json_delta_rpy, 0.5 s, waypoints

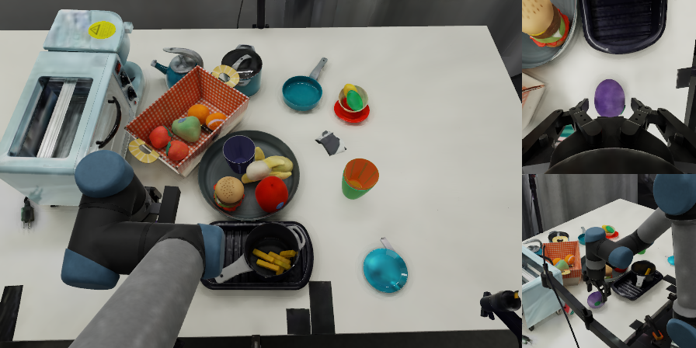R 439 117 56, 0 0 -100, -100 8 0, 85. Camera 197 -115 811, 46 0 -89, 0 -100 0

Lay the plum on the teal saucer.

{"arm": {"position": {"x": -1.2, "y": 0.5, "z": -19.6}, "rotation": {"roll": 0.0, "pitch": 0.1, "yaw": 0.0}, "grip": 0.51}}
